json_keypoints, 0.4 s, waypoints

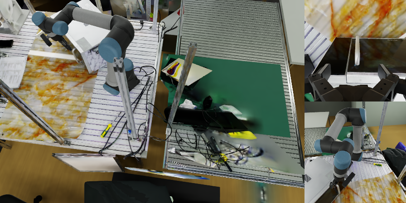R 178 -356 297, -26 4 -96, -14 -99 0, 85. Camera 543 753 1472, -33 -31 -89, -68 74 0
{"arm": {"points": [209.1, -360.8, 412.7, 185.2, -303.9, 297.2, 170.0, -407.8, 296.9]}}

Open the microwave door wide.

{"arm": {"points": [202.2, -371.2, 414.0, 181.2, -315.5, 297.3, 165.1, -419.2, 297.9]}}
